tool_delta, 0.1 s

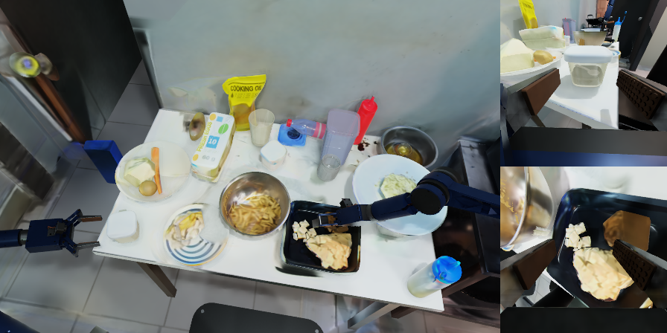R 217 853 387, -43 87 23, 90 40 18, 74. L -442 882 379, 96 20 19, 19 1 -98, 73. Camera 931, 0 82 57, 100 0 0

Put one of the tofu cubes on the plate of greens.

R508486516490487477501 L500500500500500500502
